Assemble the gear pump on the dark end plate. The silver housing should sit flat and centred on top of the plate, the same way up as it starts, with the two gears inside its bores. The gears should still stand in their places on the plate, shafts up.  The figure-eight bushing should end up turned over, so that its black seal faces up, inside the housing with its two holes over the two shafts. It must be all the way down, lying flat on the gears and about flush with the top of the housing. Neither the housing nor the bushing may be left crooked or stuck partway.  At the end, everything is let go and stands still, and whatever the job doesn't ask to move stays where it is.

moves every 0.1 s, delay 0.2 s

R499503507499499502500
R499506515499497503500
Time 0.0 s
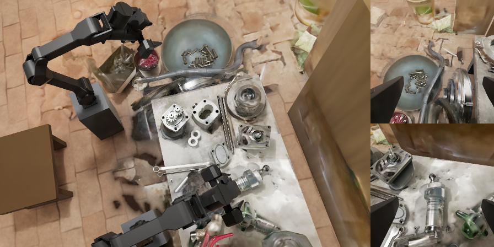C574 R542759273568566533543500410087 L473754411573560533542500409086

R497512533498494507500
R496517545496493510500
R495520554495492511493
R495521555494492511493
R494521557495492511500
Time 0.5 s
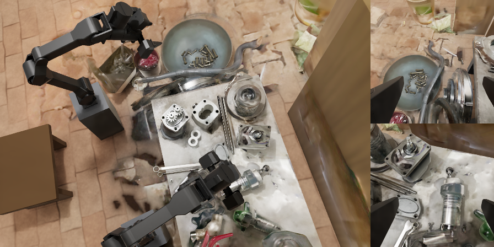C574 R540765288557574535551501414083 L473754411573560533542500409086

R493521557495492510500
R493522557495492509493
R493522556495493509493
R492523556496494508500
R492524555497494507500
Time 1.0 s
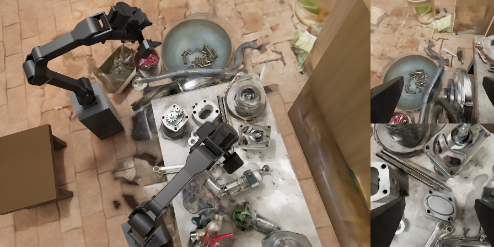C574 R537777316538586534563503422072 L473754411573560533542500409086

R491526554496493506500
R490527553496493505500
R490526543496494503500
R491525533496494502500
R494519519496496501500
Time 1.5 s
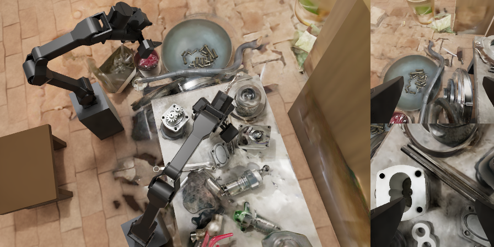C574 R532791343525592530571504430073 L473754411573560533542500409086

R496513510497497500500
R498505504
R500501502
hold
hold
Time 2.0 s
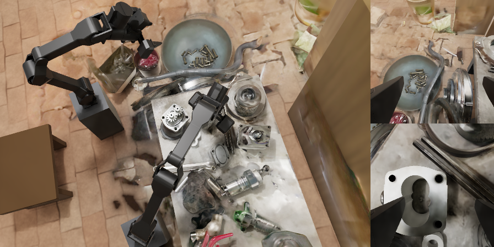C574 R529798350521594527575502433073 L473754411573560533542500409086

hold
hold
R500509501500500499484
R500517503500500497484
R499528503500499498488
R499533503
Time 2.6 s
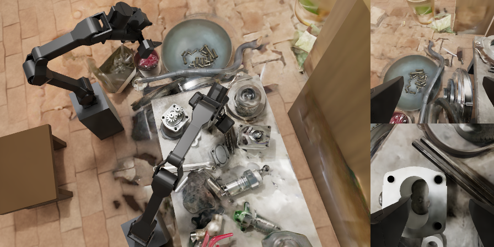C574 R529800350522594527575502433056 L473754411573560533542500409086

R500525502
R500515501
R500506501500500499460
R500502501500500499460
R500499501500500500468
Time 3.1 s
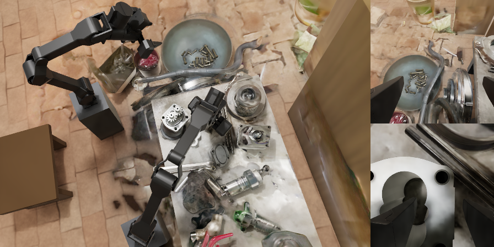C574 R529812351524593527575500434040 L473754411573560533542500409086

R500499500500500500480
R500500500500500500480
R499499500500500500480
hold
hold
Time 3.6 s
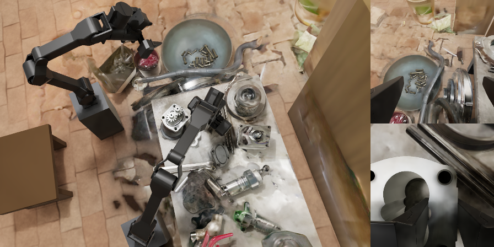C574 R529812351524593527575500434021 L473754411573560533542500409086

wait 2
R500489500501500499490
R500478501
R502463497503503500490
R503449494506507500490
R504440487508508498490
R505436482508507497490
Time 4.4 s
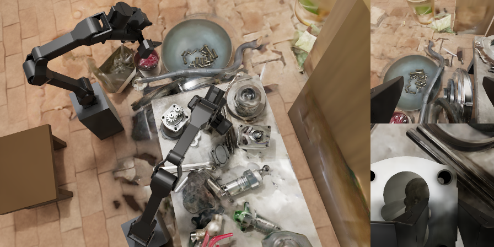C574 R529805350524593526574500433021 L473754411573560533542500409086

R498436478508504498490
R492437476508502498490
R481443475507500499490
R471447477507498501490
R465458484506497502490
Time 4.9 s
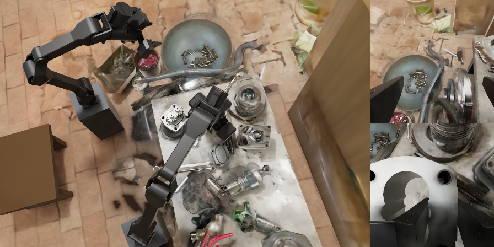C574 R529776340529590533568505427021 L473754411573560533542500409086

R462467491504496502490
R457483501501496500490
R452492507499495499490
R460499510497496498490
R470502510497497498490
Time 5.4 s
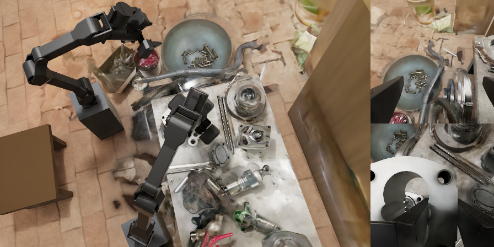C574 R510761335525589539572510431021 L473754411573560533542500409086

R481501507
R487499506500500498490
R495498503
R499497501
R501496500
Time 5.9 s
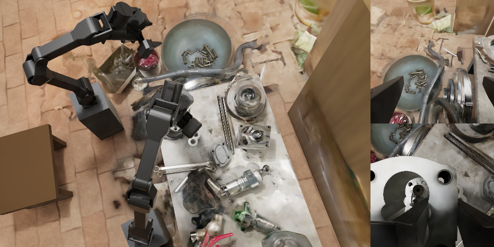C574 R497763339526590535575504434021 L473754411573560533542500409086

R500496501
R499494501
R500495501
R500498500
hold
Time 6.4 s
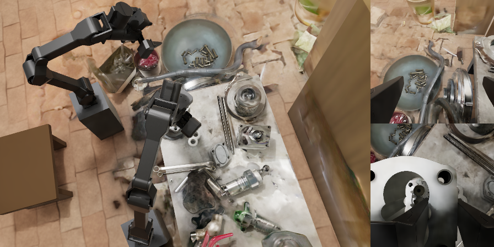C574 R497763339526590535575504434021 L473754411573560533542500409086

hold
hold
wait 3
R500505501498500502490
R500510503496500504490
R500513503496500504490
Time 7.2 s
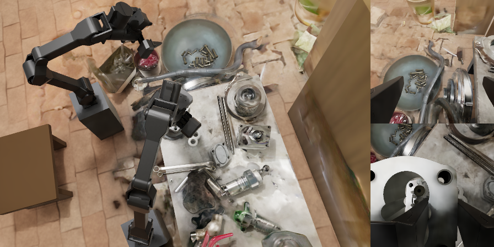C574 R497762339526590535575504434021 L473754411573560533542500409086

R499513502496499503490
R500508501
R500503501
hold
hold
